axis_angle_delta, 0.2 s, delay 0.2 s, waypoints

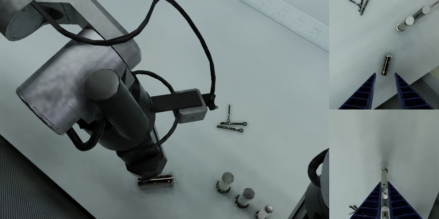R 381 -304 74, 0 0 -100, -100 0 0, 14. L 320 -70 100, 17 -23 -96, -55 -83 11, 40. Camera 177 -207 717, 33 27 -91, 63 -78 0

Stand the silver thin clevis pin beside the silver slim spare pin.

right position: 0.0 0.0 -0.7; rotation: 0.34 -0.55 -0.76 0.1; gripper: 0.0
left position: -0.8 -0.4 -0.8; rotation: 0.36 -0.24 -0.90 9.0; gripper: 4.1
